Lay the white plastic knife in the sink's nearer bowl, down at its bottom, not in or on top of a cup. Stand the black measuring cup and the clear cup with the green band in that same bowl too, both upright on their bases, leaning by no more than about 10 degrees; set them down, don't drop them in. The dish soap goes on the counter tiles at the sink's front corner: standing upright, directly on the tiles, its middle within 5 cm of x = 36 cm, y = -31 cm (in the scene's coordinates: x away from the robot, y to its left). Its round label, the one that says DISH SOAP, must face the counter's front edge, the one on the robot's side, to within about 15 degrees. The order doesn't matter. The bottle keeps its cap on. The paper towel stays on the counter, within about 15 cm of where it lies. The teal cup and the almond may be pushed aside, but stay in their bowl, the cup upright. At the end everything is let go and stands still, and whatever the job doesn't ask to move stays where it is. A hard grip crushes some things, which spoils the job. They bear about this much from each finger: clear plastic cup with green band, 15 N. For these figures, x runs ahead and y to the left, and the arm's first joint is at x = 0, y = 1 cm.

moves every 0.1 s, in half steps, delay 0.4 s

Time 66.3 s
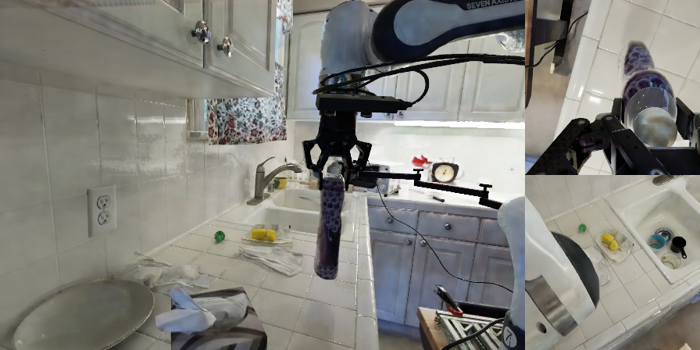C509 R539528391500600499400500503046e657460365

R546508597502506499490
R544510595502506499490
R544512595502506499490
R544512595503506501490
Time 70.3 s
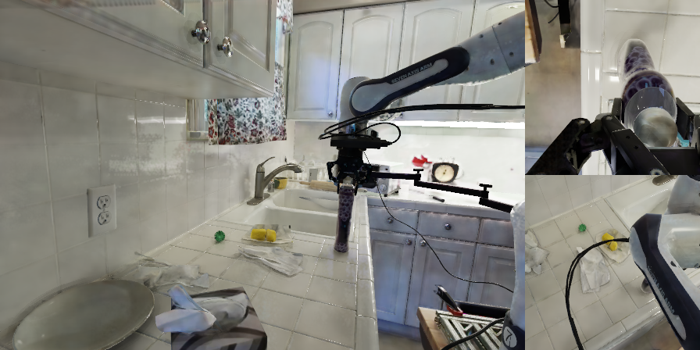C509 R570547461500600499404500529046e649459372

hold
hold
R498502501500502500538
R498502501500502500538
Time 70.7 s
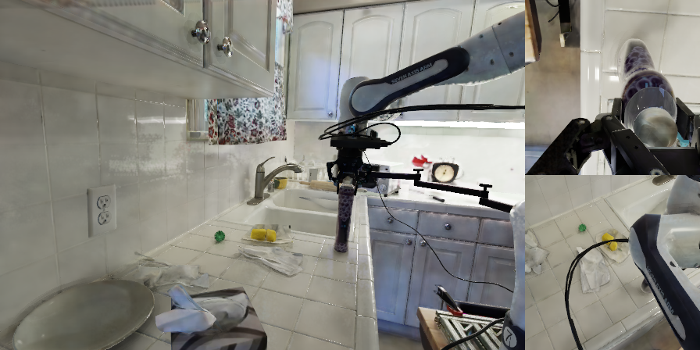C509 R570547461500600500404500529046e649459372

R498502501500502500538
R502500499500502500530
R502498496500502500521
R501494494500502500513
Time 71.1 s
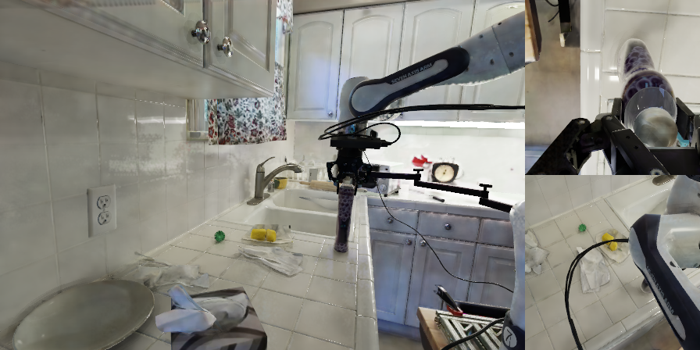C509 R570547461500600500404500529049e649459373

R502470496
R502446496
R503412493
R505388489
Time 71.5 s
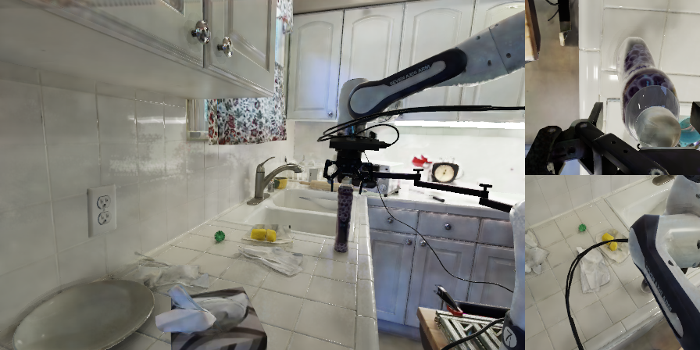C509 R569548462500600500404500529079e648459373

R506376487
R504372485
R504392485
R504410485
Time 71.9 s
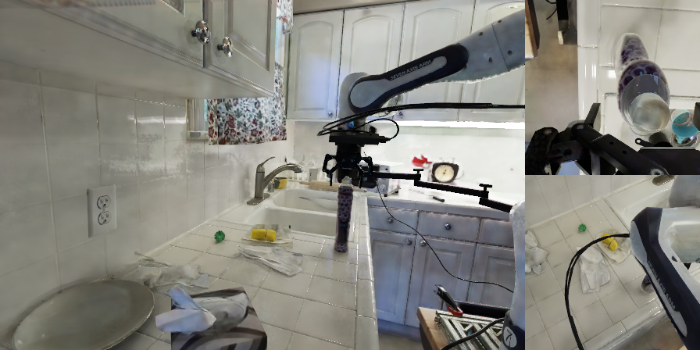C509 R569542463500600501404499529083e649459373

R503444483
R502468484
R502486484
R502492484
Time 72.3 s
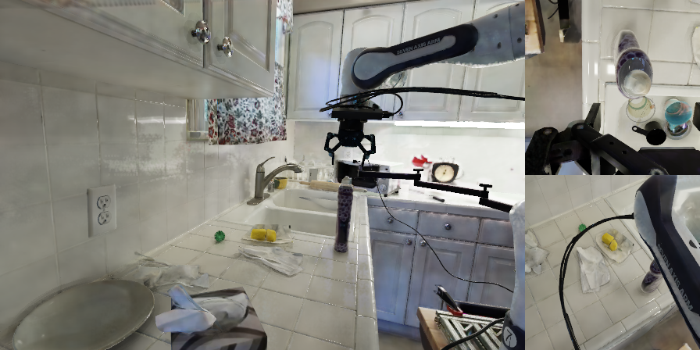C509 R569525463499600502404498529083e650459372

R502494484
R502494484
R499494488
R499494491
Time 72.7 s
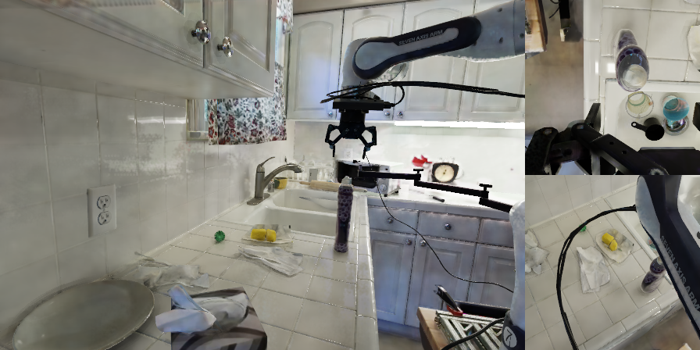C509 R569520463499600502404498529083e650459372

R499498496
hold
hold
hold
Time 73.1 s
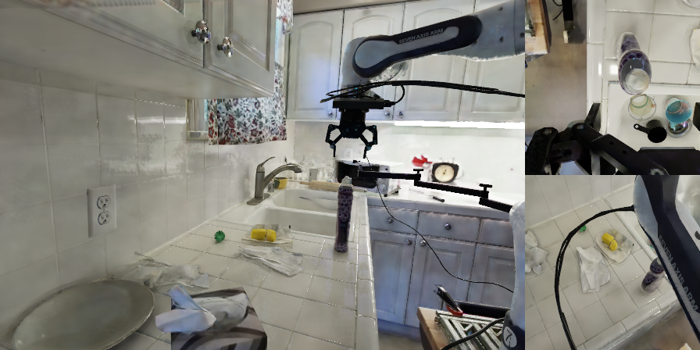C509 R570520462500600501404500529083e650459372

hold
hold
hold
hold
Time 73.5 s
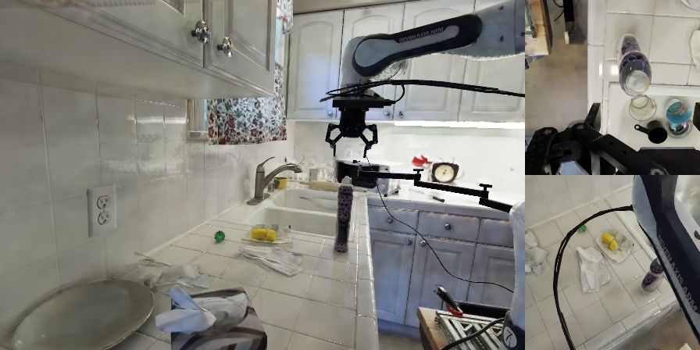C509 R570519461501600500404500529083e650459372

hold
hold
hold
hold
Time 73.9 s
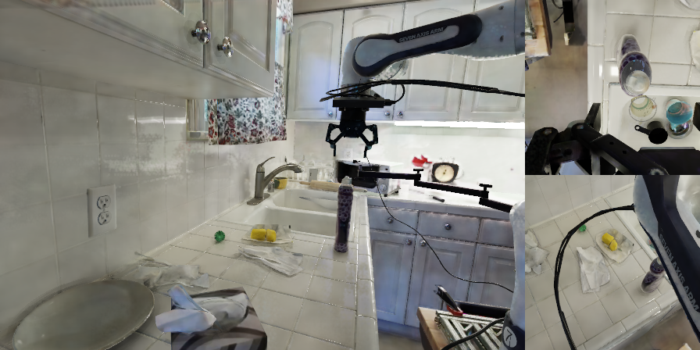C509 R570520461500600500405500530083e650459371

hold
hold
hold
hold
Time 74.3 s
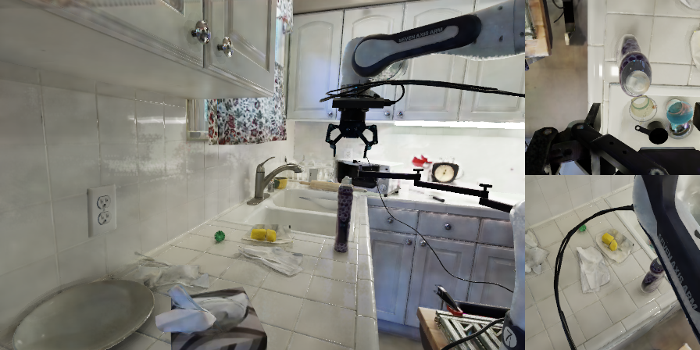C509 R570520461500600500405500530083e650459371

done
